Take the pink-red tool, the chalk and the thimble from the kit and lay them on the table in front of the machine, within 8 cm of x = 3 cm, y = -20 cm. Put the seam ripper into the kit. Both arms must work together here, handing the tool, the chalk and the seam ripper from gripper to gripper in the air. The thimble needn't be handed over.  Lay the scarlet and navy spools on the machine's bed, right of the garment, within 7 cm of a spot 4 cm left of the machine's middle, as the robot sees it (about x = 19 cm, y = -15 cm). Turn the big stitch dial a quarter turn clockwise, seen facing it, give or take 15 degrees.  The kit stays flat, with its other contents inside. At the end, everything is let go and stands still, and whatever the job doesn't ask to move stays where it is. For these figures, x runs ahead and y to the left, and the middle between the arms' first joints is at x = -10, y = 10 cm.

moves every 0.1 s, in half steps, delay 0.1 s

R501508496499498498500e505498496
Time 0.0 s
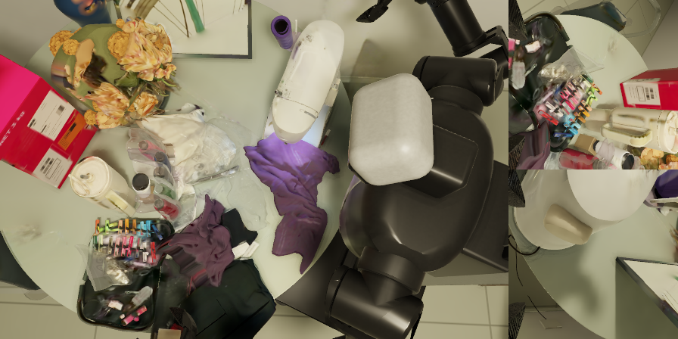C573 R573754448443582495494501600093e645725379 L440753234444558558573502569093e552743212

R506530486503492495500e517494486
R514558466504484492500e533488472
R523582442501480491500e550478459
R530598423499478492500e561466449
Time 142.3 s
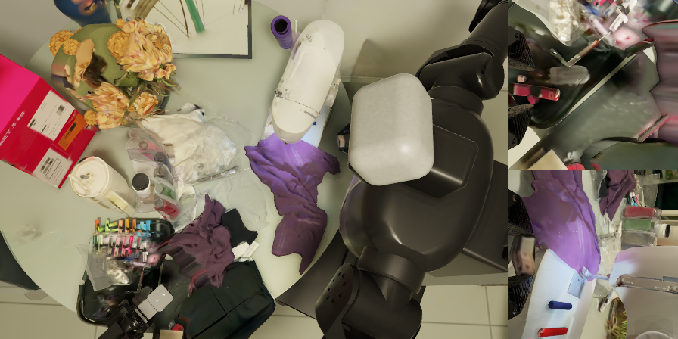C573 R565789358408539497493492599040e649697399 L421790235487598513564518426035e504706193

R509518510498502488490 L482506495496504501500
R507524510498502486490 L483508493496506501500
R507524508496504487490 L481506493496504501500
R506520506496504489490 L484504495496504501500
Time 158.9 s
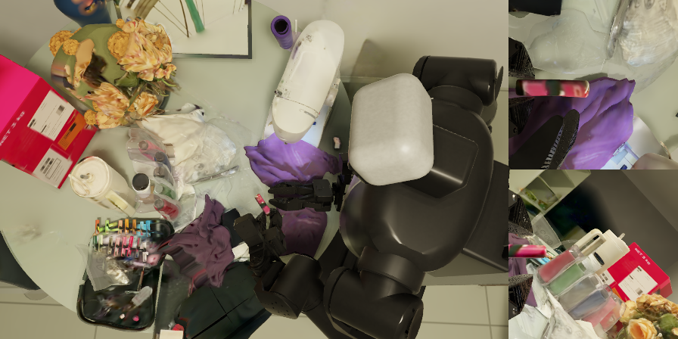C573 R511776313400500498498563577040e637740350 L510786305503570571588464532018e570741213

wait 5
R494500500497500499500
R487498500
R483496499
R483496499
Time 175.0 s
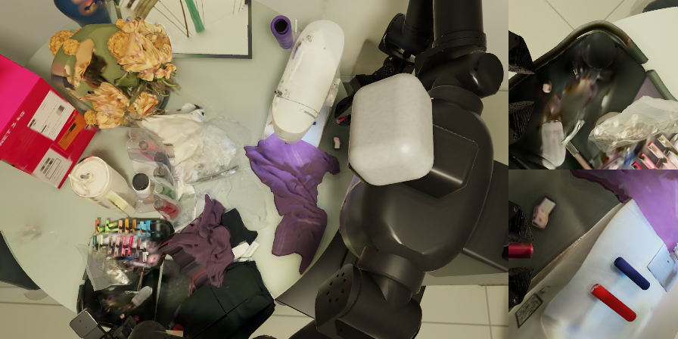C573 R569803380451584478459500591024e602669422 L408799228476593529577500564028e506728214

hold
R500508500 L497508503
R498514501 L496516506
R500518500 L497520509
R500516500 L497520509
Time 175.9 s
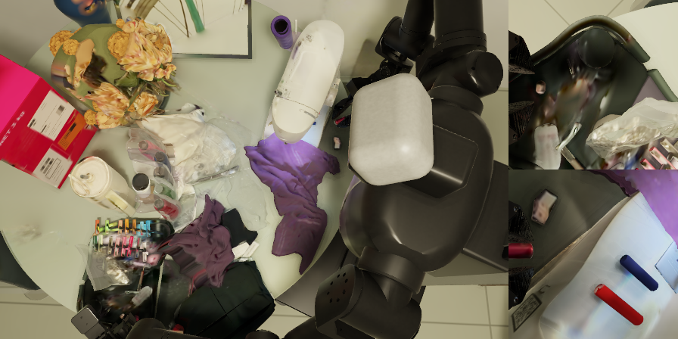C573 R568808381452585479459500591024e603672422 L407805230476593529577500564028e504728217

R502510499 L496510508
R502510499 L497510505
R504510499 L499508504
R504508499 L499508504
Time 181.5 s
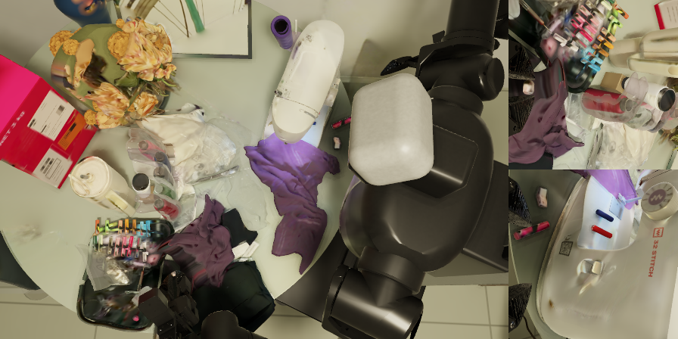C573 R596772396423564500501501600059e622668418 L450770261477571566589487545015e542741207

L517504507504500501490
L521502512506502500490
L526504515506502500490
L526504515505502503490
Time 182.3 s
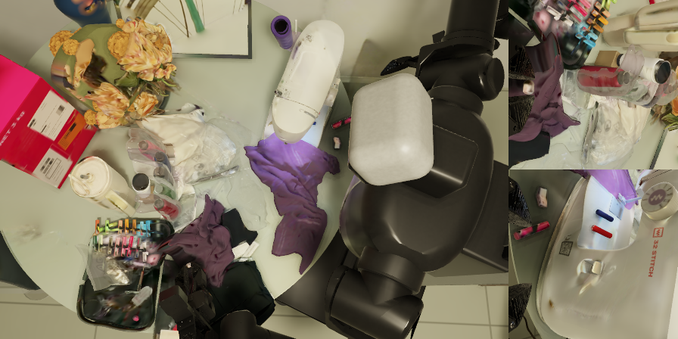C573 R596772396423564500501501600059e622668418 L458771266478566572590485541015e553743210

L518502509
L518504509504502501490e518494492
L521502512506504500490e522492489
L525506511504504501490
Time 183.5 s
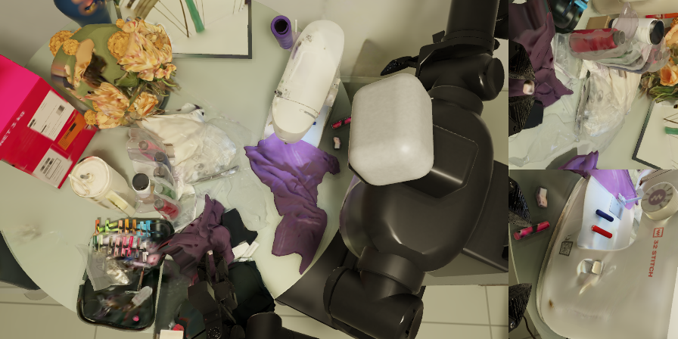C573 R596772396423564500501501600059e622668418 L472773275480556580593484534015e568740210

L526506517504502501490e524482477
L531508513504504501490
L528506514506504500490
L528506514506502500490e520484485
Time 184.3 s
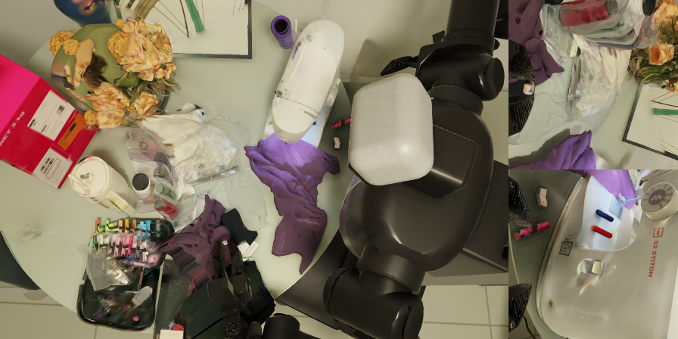C573 R596772396423564500501501600059e622668418 L481774281481549585594484530015e576735206

L523506514504502501490e508480474
L530510514504504501490
L530508515504504501490
L528508514504504501490
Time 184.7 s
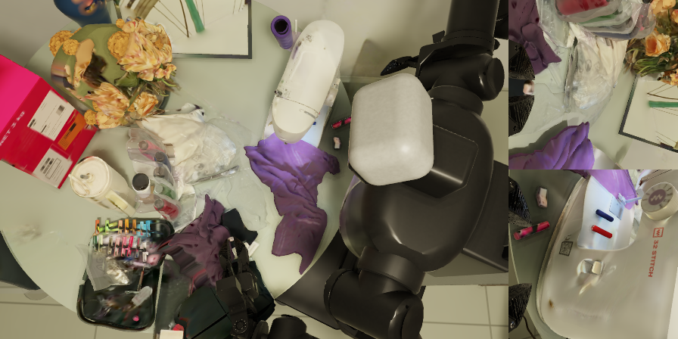C573 R596772396423564500501501600059e622668418 L486774284483545587595484527015e579732203

L528508514504502501490e508480479
L528508514506502498490e504478473
L532510515504506499490
L520508510
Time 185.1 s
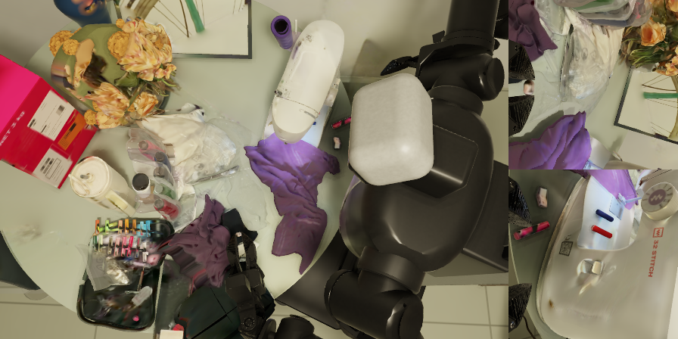C573 R596772396423564500501501600059e622668418 L491775287484542589595483525015e581729201

L518508511504502501490
L523506514e503484482
L528510514504502499490e501480477
L532508515504506501490
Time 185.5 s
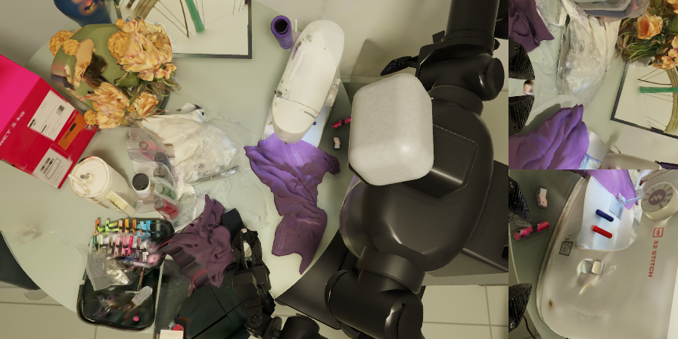C573 R596772396423564500501501600059e622668418 L495776290485539591596484523015e583727200

L528508516506504500490
L528508516506502500490
L528508516504502501490e503488489
L528508516504502501490e497488484
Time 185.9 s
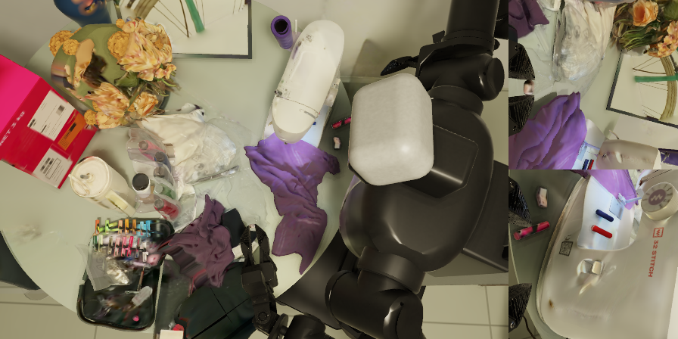C573 R596772396423564500501501600059e622668418 L500776293485534593596484521015e584726199

L524508509
L522508510504504499490
L523506514
L526508517504502501490
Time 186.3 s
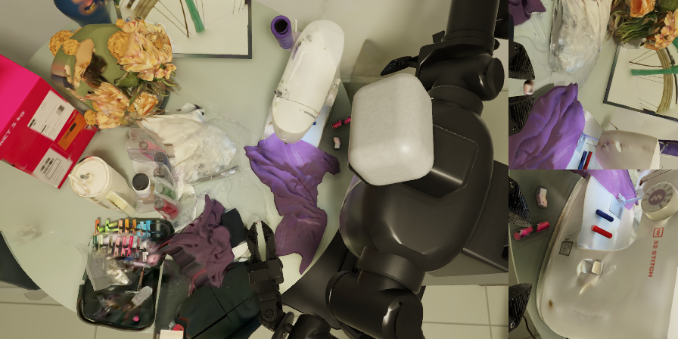C573 R596772396423564500501501600059e622668418 L505777296488532594597484518015e584724197

L527506519504502501490e498494492
L526510517504504499490e492494488
L530508515504506501490
L528508516504502501490
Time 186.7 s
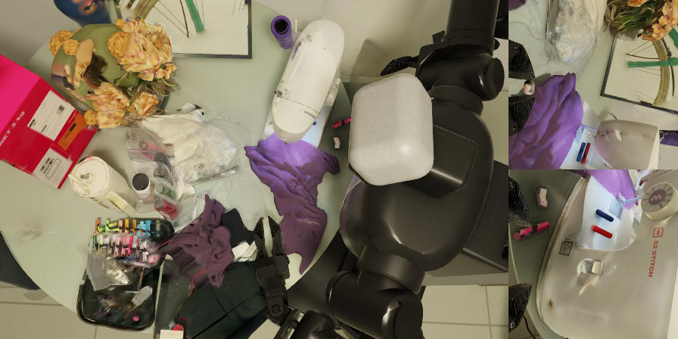C573 R596772396423564500501501600059e622668418 L509778299489528595598485516015e585724197

L529508518504502501490
L521506512e496498493
L518506511502502499490e491498490
L524506515502504499490
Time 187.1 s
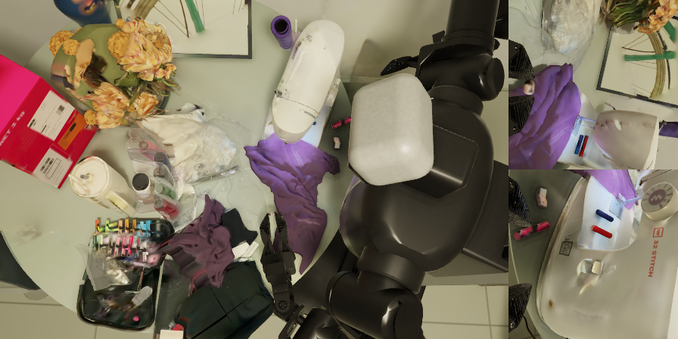C573 R596772396423564500501501600059e622668418 L513778302490526596598485515015e585724197

L527508519504504499490
L525506519
L525506519503502501490
L525504519505502503490
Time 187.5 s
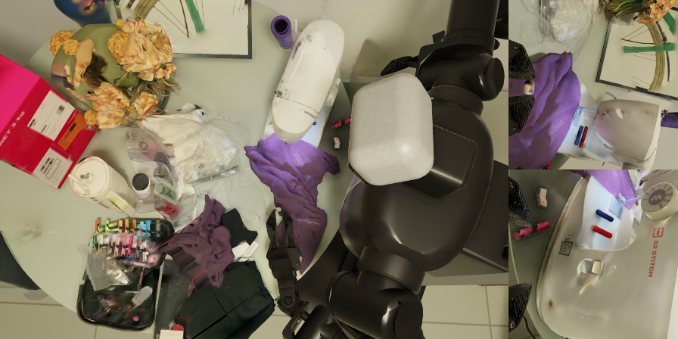C573 R596772396423564500501501600059e622668418 L518779306491523597598485512015e586724197

L525508517e492502496
L525508517504502501490e490502495
L519504513
L517506513
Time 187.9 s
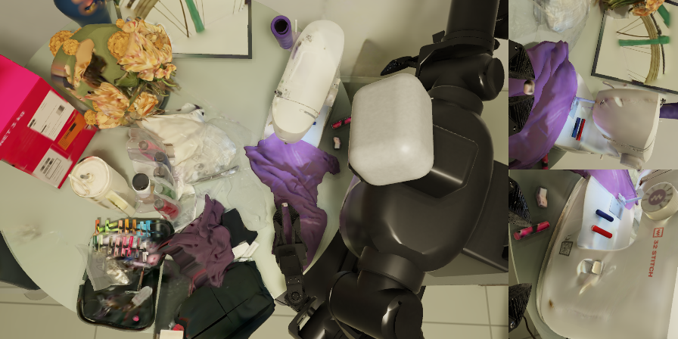C573 R596772396423564500501501600059e622668418 L523780308492520598598485511015e586724198

L519504519501502502490
L524504522
L523506520503502501490
L523504520504502501490e491506499
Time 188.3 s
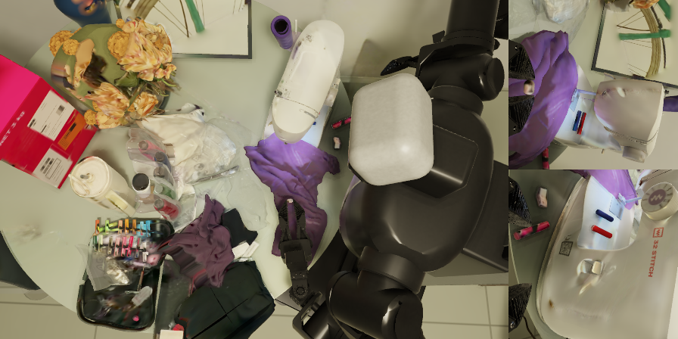C573 R596772396423564500501501600059e622668418 L527781312493519598599486510015e586725199

L523506520e489506497
L525506519503504501490
L525506519
L515504514
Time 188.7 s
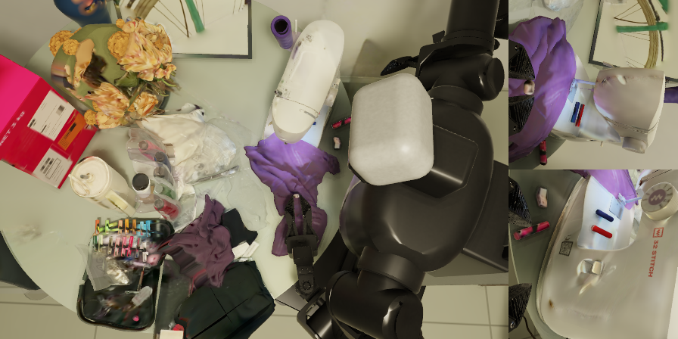C573 R596772396423564500501501600059e622668418 L532782316494518598599487508015e586725199

L516504516502502499490
L519506519e490508501
L522506522503502501490e490508501
L526504521
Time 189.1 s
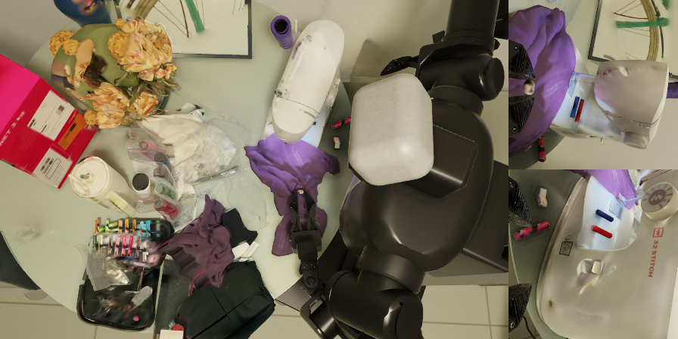C573 R596772396423564500501501600059e622668418 L535783319495516599599487507015e586726200

L523506520
L524504522503502501490
L522506522
L522506522e488508502
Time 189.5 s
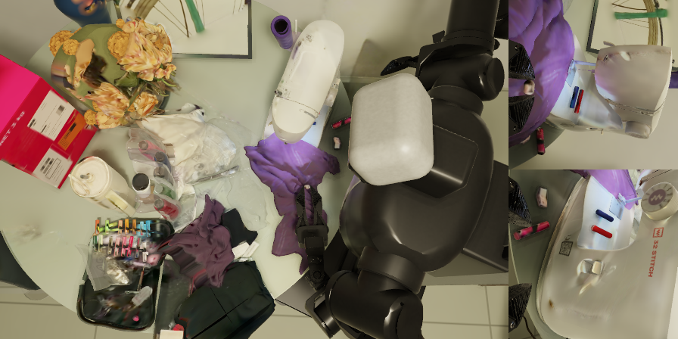C573 R596772396423564500501501600059e622668418 L540784323496515599599487506015e586727202

L515502514501502502490e484506495
L519504515
L519506519
L522504522
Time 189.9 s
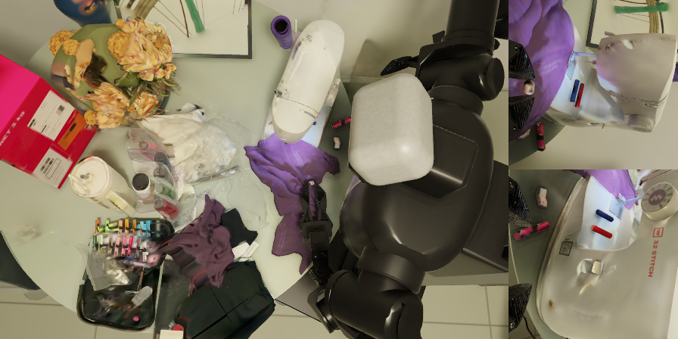C573 R596772396423564500501501600059e622668418 L543785326496515599599488505015e585729202

L522504522500502500490
L522506522e486510502
L520506523e484510501
L526508521501504502490
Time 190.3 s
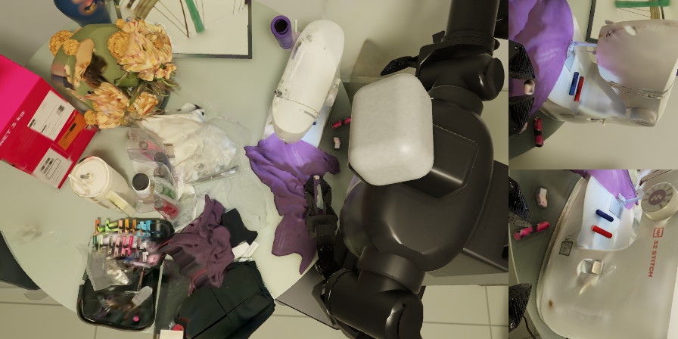C573 R596772396423564500501501600059e622668418 L547785330497515599599488505015e585730204

L524506522
L514504517
L514504517
L519506519e488508502
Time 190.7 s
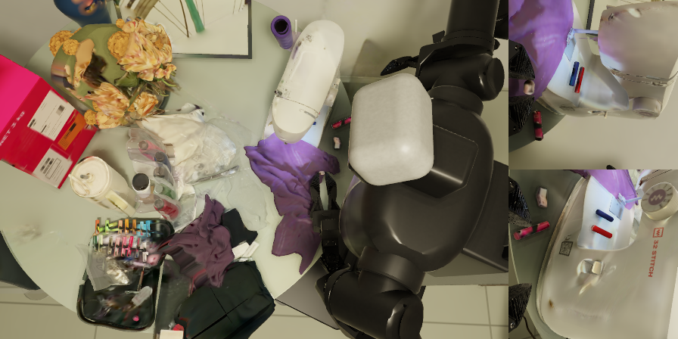C573 R596772396423564500501501600059e622668418 L551787334498515599599489504015e584731205

L522504522498502501490e485510500
L524506522
L522504522
L520506523
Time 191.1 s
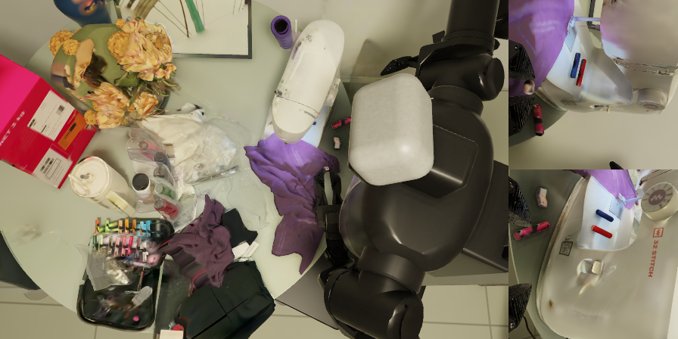C573 R596772396423564500501501600059e622668418 L555788338498516599599489504015e583732207

L520506523
L520504523499502503490e485512505
L516502516e479510499
L518502515
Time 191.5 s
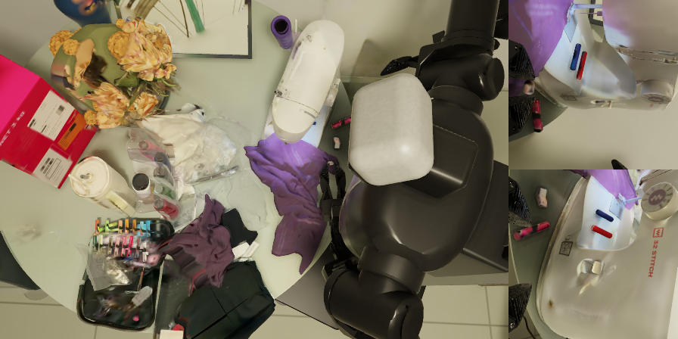C573 R596772396423564500501501600059e622668418 L558789342498517599599490503015e583734209

L519504519
L522508522
L522506522e489512510
L521504525498502501490e483512507
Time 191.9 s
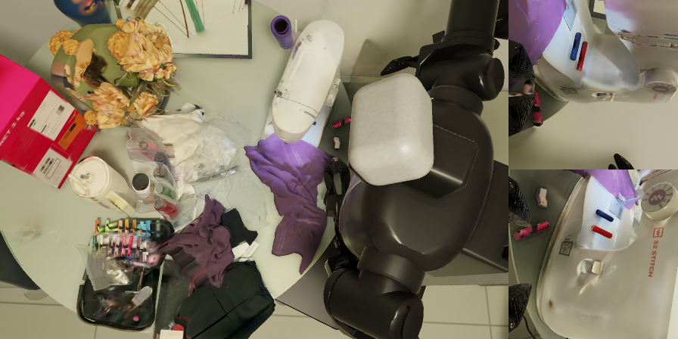C573 R596772396423564500501501600059e622668418 L562789345498517599599490503015e583735211

L524506522
L522504522
L522506522
L514504517e483510507
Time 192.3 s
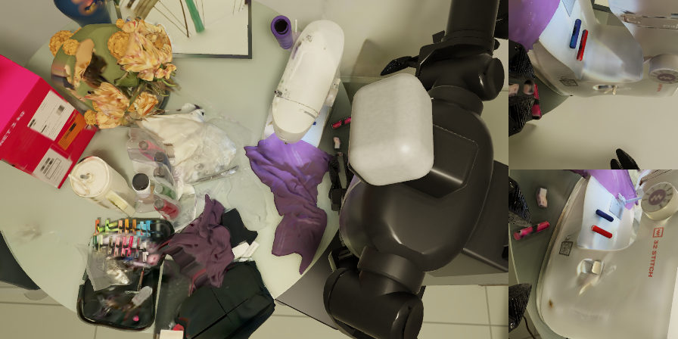C573 R596772396423564500501501600059e622668418 L566790350499518598599490503015e581737213

L516504516499502503490e478512505
L521508519
L524508522
L520508523498502501490
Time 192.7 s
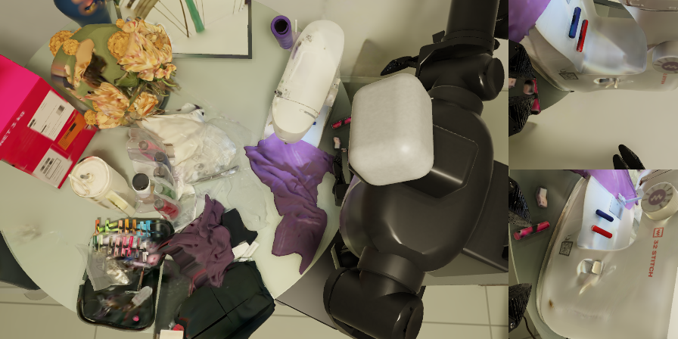C573 R596772396423564500501501600059e622668418 L570792353500518598600491502015e580739215

L520506523
L520506523496502501490e483512512
L522508522e478514511
L524504522
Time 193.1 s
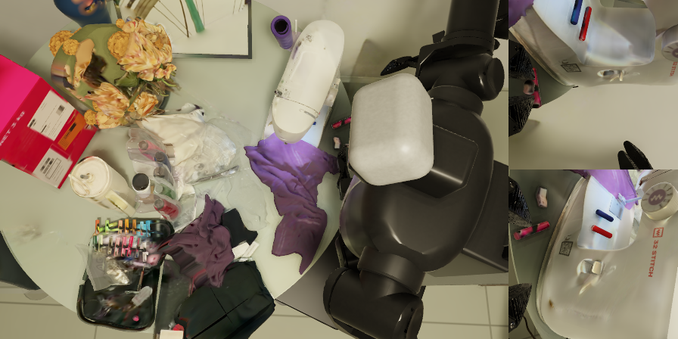C573 R596772396423564500501501600059e622668418 L573793357500520598600491502015e580740218

L518506515
L513510513495500504490
L511518513489500506490e486508509
L514518517489500504490e483510512
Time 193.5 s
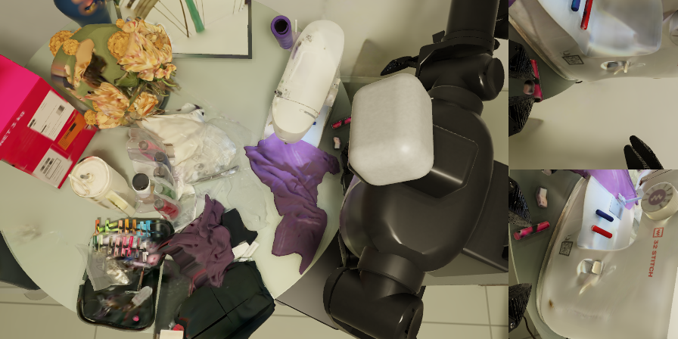C573 R596772396423564500501501600059e622668418 L576796361499525597600493503015e579741221

L514516518491502505490
L514518518491502505490
L514520517489502506490
L511518515489500506490
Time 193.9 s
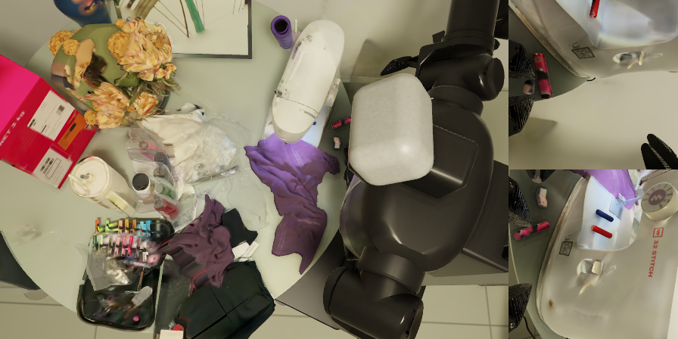C573 R596772396423564500501501600059e622668418 L579800363499531595600496502015e578743223

L508516512491500505490e482510514
L506518511490500503490e476512512
L504518507489502506490
L504514507491502505490
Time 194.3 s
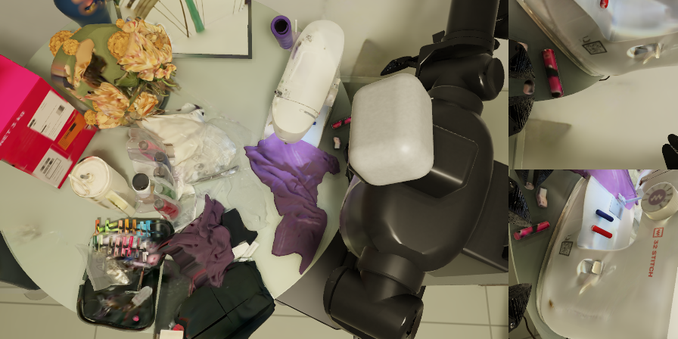C573 R596772396423564500501501600059e622668418 L580805365498540592600499503015e576744226

L502506508
L499508504496500501490e482508508
L501514502492500501490e477510507
L503512501492502502490
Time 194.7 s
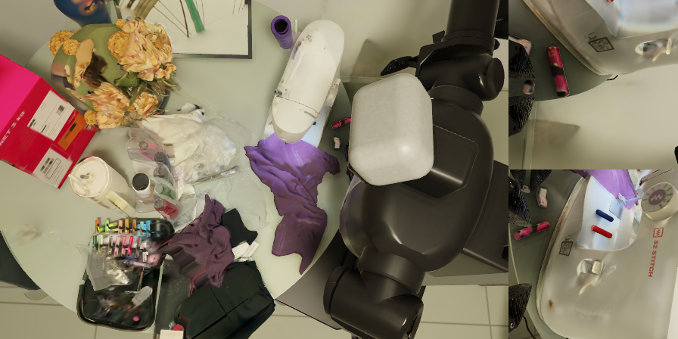C573 R596772396423564500501501600059e622668418 L580807366498544590600500503015e575745228

L501506504
L499508504496500501490
L499510503494500500490
L499508503e480508509
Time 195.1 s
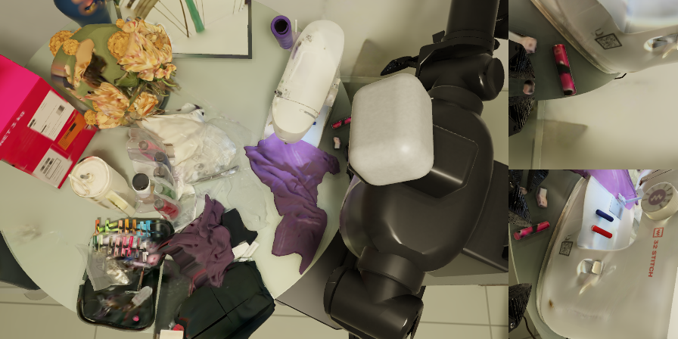C573 R596772396423564500501501600059e622668418 L581809366498547588600500503015e573745229

L499506504496500501490e475510508
L499512503495502504490
L503510501494502502490
L501508502
